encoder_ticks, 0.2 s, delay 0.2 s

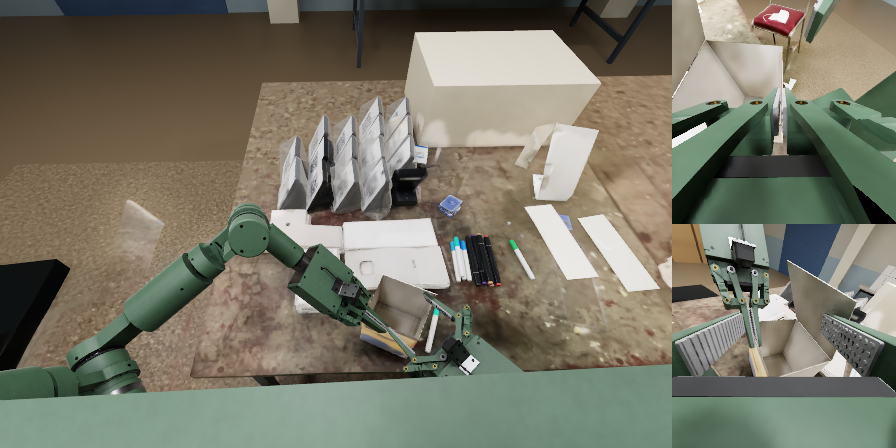R joints 85 -53 5 124 -70 -56 -115, 329 -138 201, 80 49 -35, 58 -78 24, 85. L joints -111 -104 143 -87 -49 82 54, 329 -92 133, -32 -66 -67, -90 44 1, 2. Torso joints 171. Base. Head -2 54. Camera 115 2 789, 59 -2 -81, -5 -100 -1
3015,1448,2104,3458,1254,1416,744,85,788,865,3680,1063,1494,2985,2661,2,171,0,0,2048,2026,2667

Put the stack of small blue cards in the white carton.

3034,1461,2123,3491,1303,1422,714,85,788,865,3680,1063,1494,2985,2661,0,171,0,0,2048,2027,2665
